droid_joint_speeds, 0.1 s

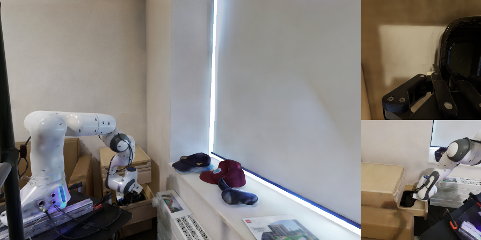R joints -13 95 16 -80 -26 181 45, 573 109 -296, 17 25 -95, 57 76 30, 10. Camera -377 -814 531, 88 45 -13, 46 -89 1

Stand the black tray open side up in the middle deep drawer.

[0.04, -0.02, -0.04, -0.02, 0.01, 0.05, 0.04, 0.95]
